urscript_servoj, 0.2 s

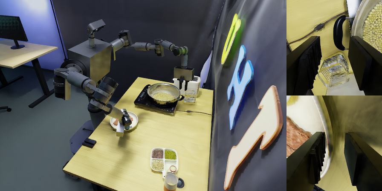R joints 6 50 -35 -94 123 30 31, 255 -232 26, -26 32 -91, 21 -90 -37, 24. L joints -21 74 -1 -33 -101 83 64, 608 179 222, 11 -8 -99, -96 24 -12, 34. Camera 705 -1009 939, -28 78 -56, 94 34 0
servoj([0.1108, 0.8690, -0.6085, -1.6486, 2.1504, 0.5182, 0.5468]) # right
rq_move(170) # right
servoj([-0.3641, 1.2937, -0.0109, -0.5694, -1.7675, 1.4557, 1.1123]) # left
rq_move(135) # left

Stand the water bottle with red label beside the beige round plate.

servoj([0.1407, 0.8345, -0.6045, -1.6670, 2.1645, 0.5475, 0.5333]) # right
rq_move(172) # right
rq_move(140) # left
